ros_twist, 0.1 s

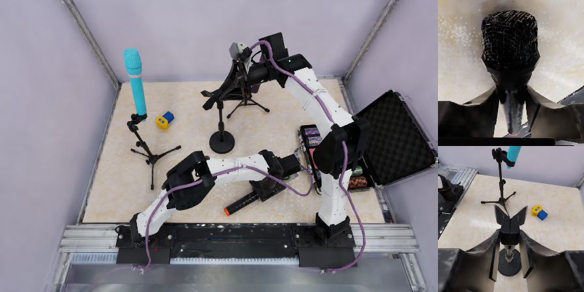R 387 30 316, -18 97 -18, 98 18 1, 26. L 154 -101 16, 6 -10 -99, -88 -47 0, 40. Camera -109 18 862, 49 3 -87, 0 -100 -4

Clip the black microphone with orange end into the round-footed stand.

right_twist: {linear: {x: 0.004, y: 0.005, z: 0.000}, angular: {x: 0.00, y: 0.00, z: 0.00}}
right_gripper: {position: 0.015}
left_twist: {linear: {x: 0.005, y: 0.002, z: -0.019}, angular: {x: -0.01, y: -0.03, z: -0.01}}
left_gripper: {position: 0.040}
